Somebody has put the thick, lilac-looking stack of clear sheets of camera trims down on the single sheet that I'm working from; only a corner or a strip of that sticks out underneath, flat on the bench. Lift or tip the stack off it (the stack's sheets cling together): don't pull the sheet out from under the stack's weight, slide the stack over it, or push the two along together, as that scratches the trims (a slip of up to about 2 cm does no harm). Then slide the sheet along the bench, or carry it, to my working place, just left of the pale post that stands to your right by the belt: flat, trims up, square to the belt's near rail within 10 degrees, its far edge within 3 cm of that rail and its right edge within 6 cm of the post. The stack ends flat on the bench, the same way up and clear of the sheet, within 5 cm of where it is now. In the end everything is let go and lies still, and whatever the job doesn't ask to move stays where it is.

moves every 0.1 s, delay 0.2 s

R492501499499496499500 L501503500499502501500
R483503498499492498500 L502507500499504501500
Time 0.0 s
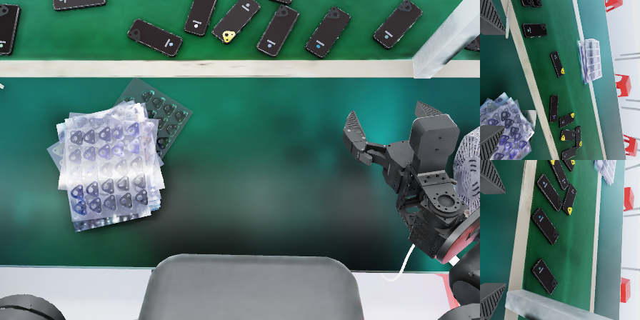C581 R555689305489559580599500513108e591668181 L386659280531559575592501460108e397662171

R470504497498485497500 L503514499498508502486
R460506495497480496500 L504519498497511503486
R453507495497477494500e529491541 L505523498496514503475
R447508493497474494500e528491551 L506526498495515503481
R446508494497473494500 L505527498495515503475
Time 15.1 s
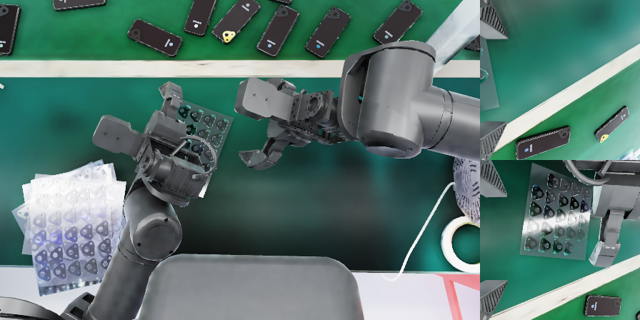C581 R496706298450586512523500597103e601638261 L449716310470578555551464578101e430686197

L499495502
L495490503
L494490504
L496493504
L498496502
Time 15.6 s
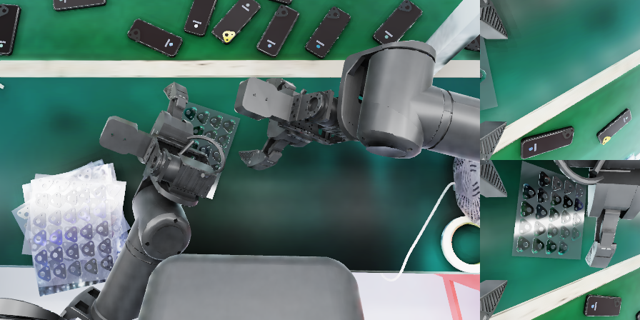C581 R496706298450586512523500597103e601638261 L450715309469579554549465580101e430687199

L498496502
L498496502
L498496502
L498497502
L499498501
hold
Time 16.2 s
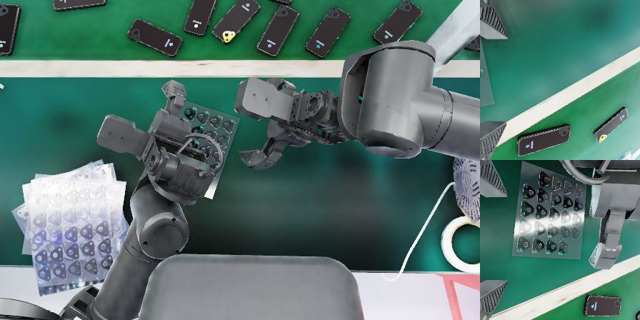C581 R496706298450586512523500597103e601638261 L450714310469578554549464580101e430687199

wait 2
L494493497500505501500
L488487494499510502500
L476476488497516504500
L470468484496522505500
R491502500 L461461480497526507500e425464484
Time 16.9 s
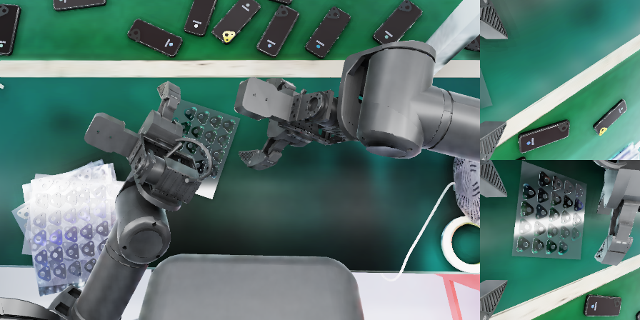C581 R496706298450586512523500597103e601638261 L448711309472578556555465576101e424686198

R483504500 L458461474497528508500e417443478
R468507498499501500500 L460476459497527508500
R460510498499502500500 L464492447497526509500
R448511496499502501500 L467505436494526509500
R444512497500503501500 L465507433493526510500
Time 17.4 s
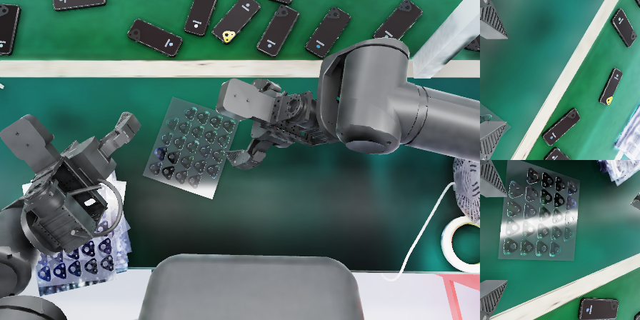C581 R487708299451586513525499597103e593642265 L431695294496581559590477537101e385658185

R441512495499503501500 L463507432493526510500
R443513494 L463505434494525509500
R443513495499502500500 L464504434494526509500e554450448
R443513496500503500500 L466505427493529509500e554421456
R452513495499502500500 L466507416491533509500e551399468
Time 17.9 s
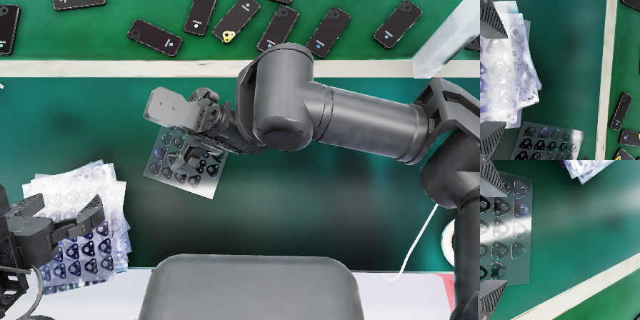C581 R460714298451586516530500595103e568651270 L418697265512585551599491492101e392627154

R464513495499502500500 L467509405488537509500e544393484
R482511499 L478526418487534508500e513424502
R494509498 L489541439488527506500e483463515
R500507500 L501539476493512501500
R500505499e502495504 L505531498497506500500
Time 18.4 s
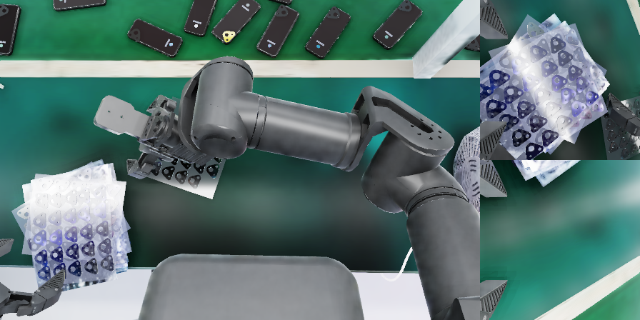C581 R442720297451586517533500594103e550654269 L404703237520591536585502447101e404599145

R500504500e502494505 L505520502499503500500
R502503503 L503512502
R501503502 L501506500
R501504501 L500503499
R502504501 L499501499
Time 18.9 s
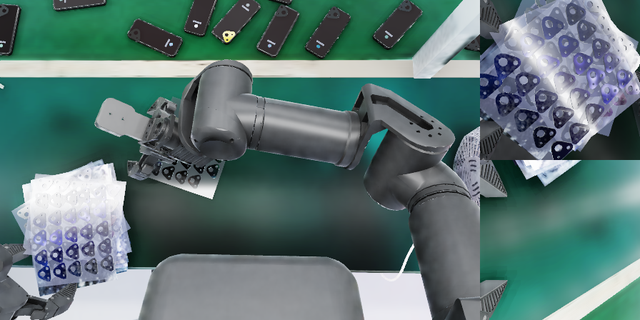C581 R441721297451586517533501594103e550653270 L406715235523593530579501439101e394601150

R502505501
R502505501
R503505500e501496503
R503505500e501496503
R504504500
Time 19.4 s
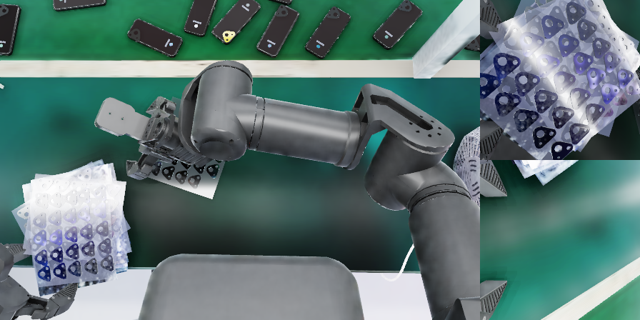C581 R441722297450585517534500594104e550653270 L406715235523593530580500439101e394601150

R504504500
R504504500
R504504500
R504504500
R504504500
R504504500
R504504500
R504504500
R504504500
R508501498
R513499495
R513499494500499499500
R509499494500497500500
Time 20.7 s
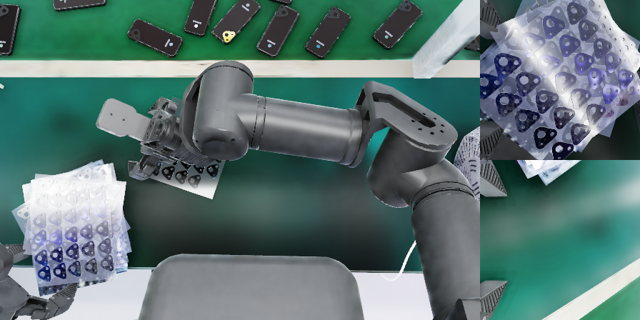C581 R443722297451586517534500594104e551652271 L406715235523593530580500439101e394601150

R512499493500495500500
R516499493500494500500
R518500494501494500500
R518500495501494500500
R518500494500494500500
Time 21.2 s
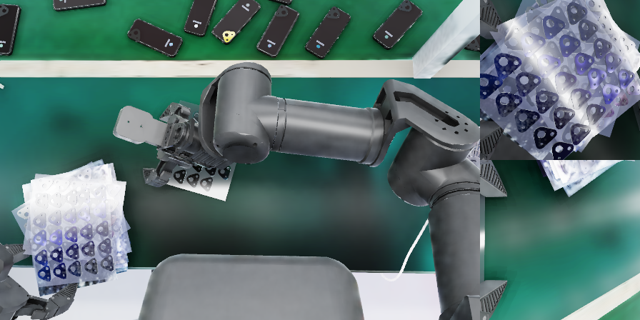C581 R450722293450586513527501596103e559652271 L406715235523593530580500439101e394601150

R519500495500494500500
R519500495501494500500
R519500495501494499500
R519500495500493499500
R519500496500493500500
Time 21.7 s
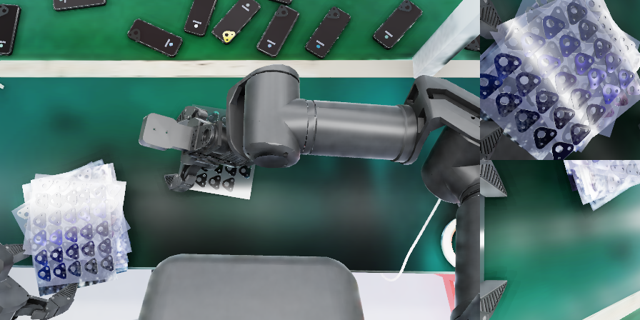C581 R458721290449586508516500599103e569648272 L406715235523593530580500439101e394601150

R520500498501494500500
R520500497501494500500
R519500497500494499500
R519500498500494499500
R520500499501494500500
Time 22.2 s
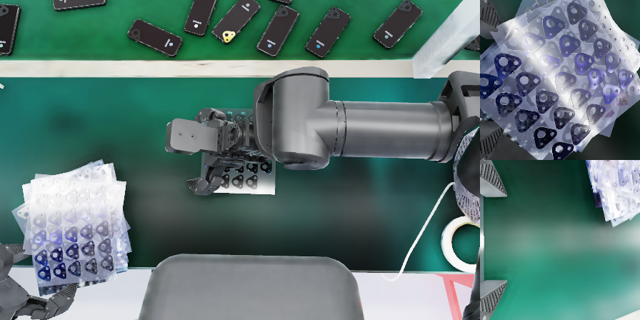C581 R467721287448585502505500600103e578644272 L406715235523593530580500439101e394601150

R520500499501494500500
R520500498500494500500
R520500499500494500500
R520500500501495499500
R520500500501495499500
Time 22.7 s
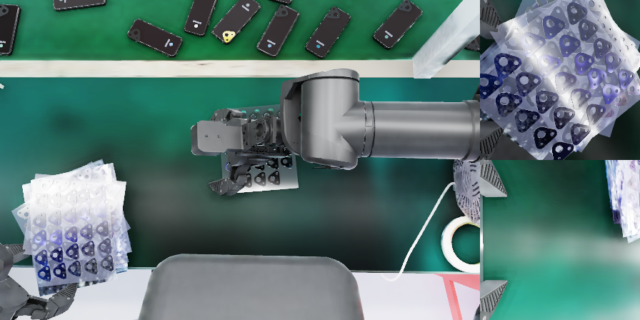C581 R476721286448585496494501600103e587638270 L406715235523593530580500439101e394601150

R519500501500494500500
R519500503500494500500
R519500504500495500500
R520500505500495500500
R520500507501496499500
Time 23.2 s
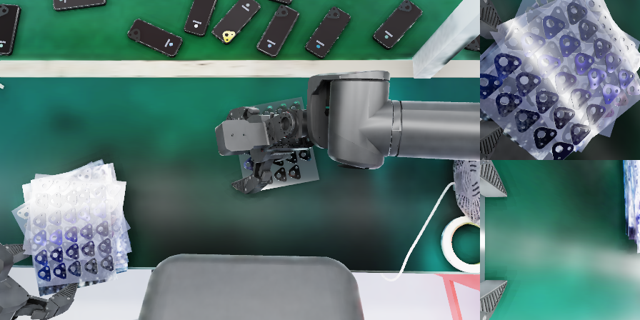C581 R487721286449585490482500598103e595633268 L406715235523593530580500439101e394601150

R519500509501496499500e511497493
R517500509500497500500e510499492
R516500510500499501500
R516500510
R517500510
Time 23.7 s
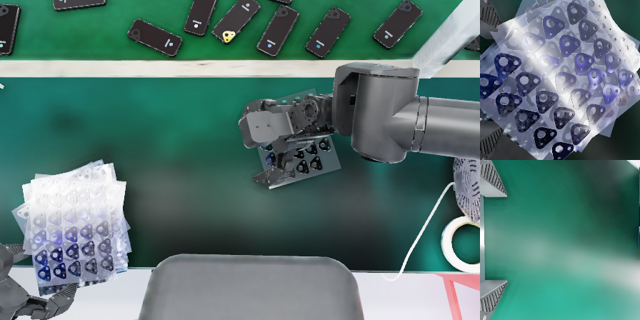C581 R496721289450586487475500597103e601631264 L406715235523593530580500439101e394601150

R517500512
R517500512
R517500512500502499500
R518500511500503499500
R518500511500503500500
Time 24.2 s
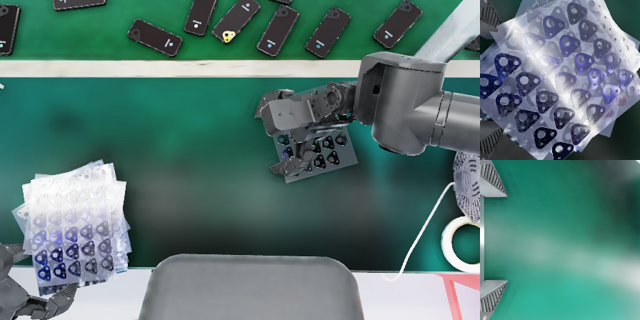C581 R504721293450585487475500597103e605629261 L406715235523593530580500439101e394601150

R518500511501504500500
R518500511501505500500
R518500509500505500500
R517500509500505500500
R517500508500506500500
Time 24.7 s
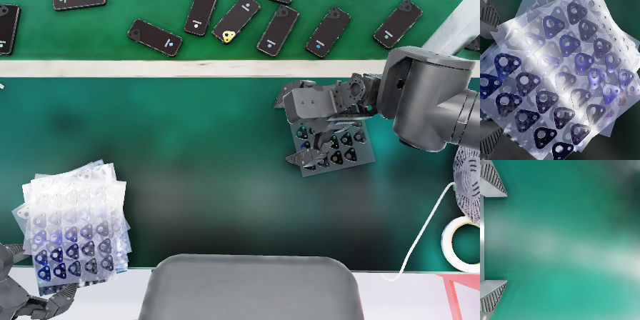C581 R512721298449586490480500598103e609627257 L406715235523593530580500439101e394601150

R518500507500506500500
R519500506500506500500
R518500505500506500500e510501486
R518500503500506500500e509502486
R517500502500506500500
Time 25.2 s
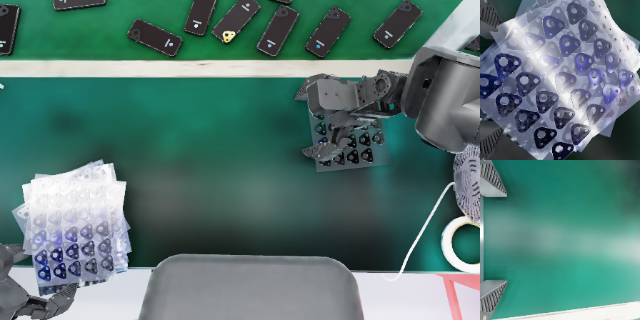C581 R522721302449586495490500600103e614626252 L406715235523593530580500439101e394601150

R518500503500506500500
R514500502500504500500
R509500501500503500500
R500496500
R494491500
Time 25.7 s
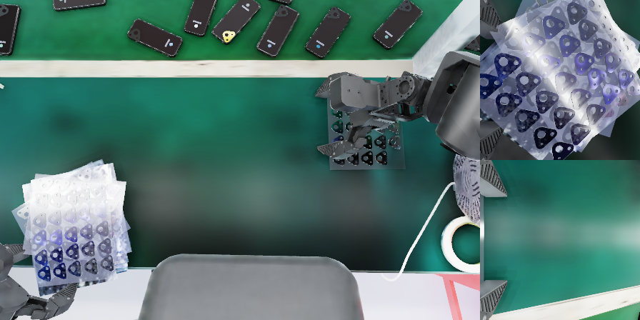C581 R531721303449586500500500600103e618625246 L406715235523593530580500439101e394601150

R493492500
R495494502
R496497501
R497497501
R497497501
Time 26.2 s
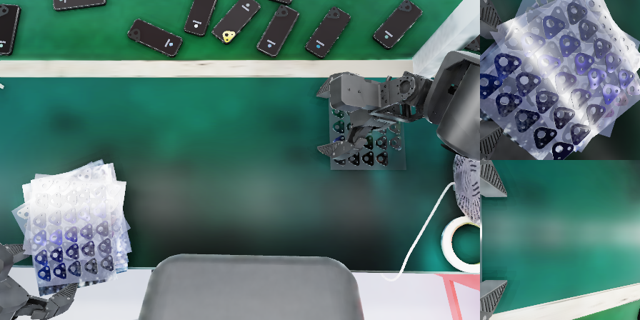C581 R531720303449586501502500600103e618625246 L406715235522593530580500439101e394601150

R496497501
R497498501
R498498500
hold
hold
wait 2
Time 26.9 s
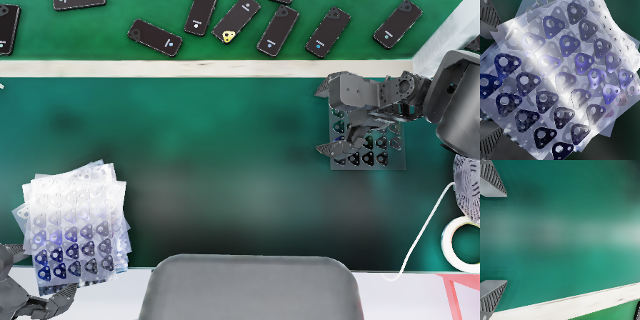C581 R530719303449586501502500600103e618625246 L406715235523593530580500439101e394601150

R499494499 L503500505
R498487497 L507501510
R496473494 L508499511
R495463490 L506498507
R493460491 L505499508
R494462491 L506499510
R495471494 L509499517
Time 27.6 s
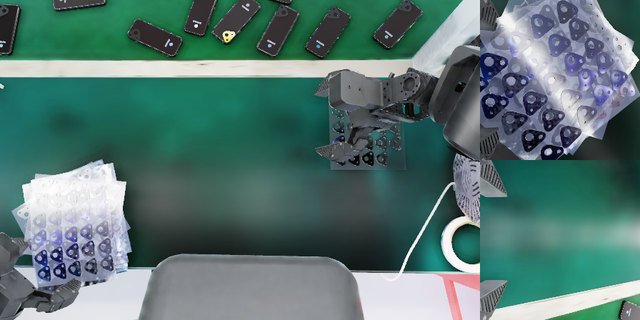C581 R528708300449586501502501600103e620621244 L408716238522593530580500440101e391604152

R497480496 L512498523
R500500500 L500500500500500500500
R500500500 L500500500500500500500
R500500497 L494507487496496501500
R499498499
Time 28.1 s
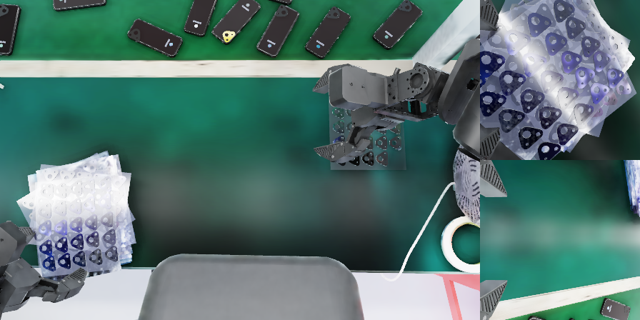C581 R526698298449586501502500600103e621617242 L410716241522593529580499440102e389608153

L501500497e501498499
hold
hold
hold
hold
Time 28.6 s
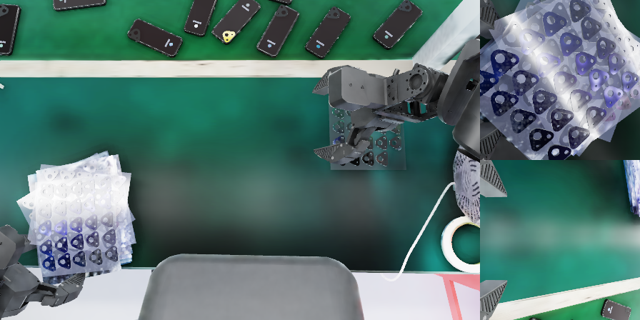C581 R526698297449586501502500600103e621617242 L409717239521594528581499442101e389607153

L501499501
L502498502
L502496505
L503496507
L504496510
L505496512
L507496516e486510512
